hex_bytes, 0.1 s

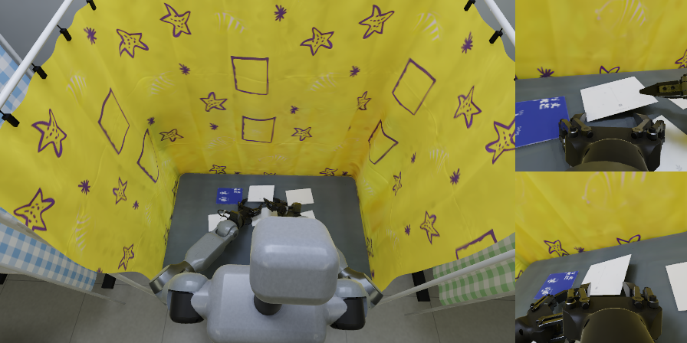R 52 1390 669, -47 53 71, 87 43 25, 60. L -25 1432 674, 43 47 78, 90 -15 -41, 89. Camera 1444, -1 86 52, 100 1 0

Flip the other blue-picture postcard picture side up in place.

84979D7D48057E872654880080080080080080000C
